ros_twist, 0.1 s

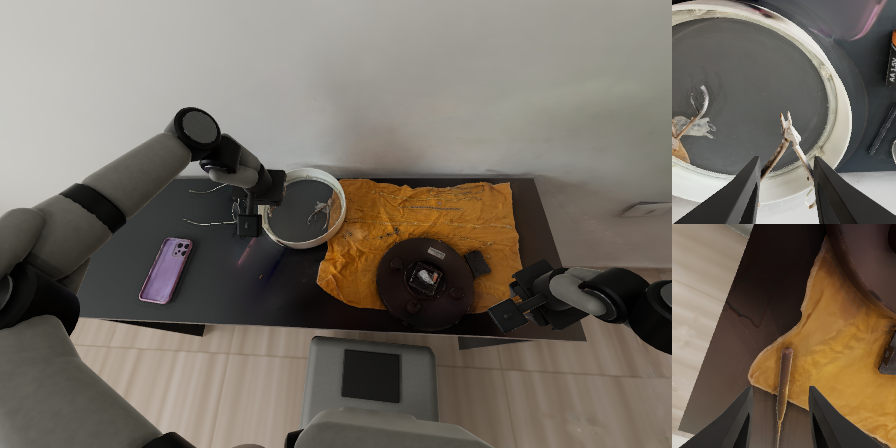R 291 -265 55, -1 0 -100, 87 49 -1, 34. L 472 260 95, 15 0 -99, 1 100 0, 32. Base. Camera 158 42 631, 44 11 -89, 10 -99 -7

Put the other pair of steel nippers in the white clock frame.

right_twist: {linear: {x: 0.000, y: 0.000, z: 0.000}, angular: {x: 0.00, y: 0.00, z: 0.00}}
right_gripper: {position: 0.034}
left_twist: {linear: {x: 0.030, y: -0.014, z: -0.201}, angular: {x: 0.04, y: 0.14, z: -0.10}}
left_gripper: {position: 0.000}
cmd_vel: {linear: {x: 0.000, y: 0.000}, angular: {z: 0.00}}
